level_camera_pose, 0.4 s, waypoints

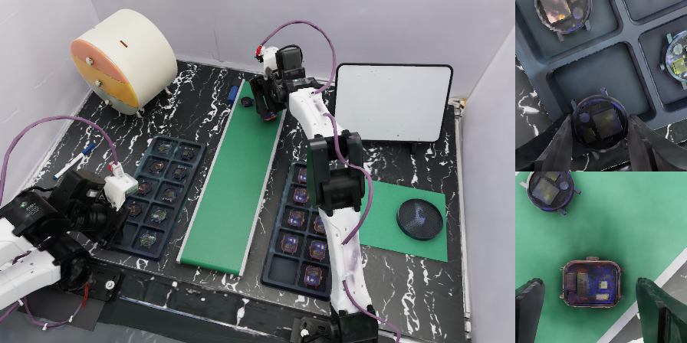R 35 808 766, -36 66 65, 87 0 48, 64. L -331 842 397, 29 85 43, 81 2 -59, 36. Camera 888, 0 83 55, 100 0 0
R509702441464566565587500548064 L417711349529585543581502441036

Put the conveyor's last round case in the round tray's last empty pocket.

R508702442464566566587500549064 L420710352533582546581500441023
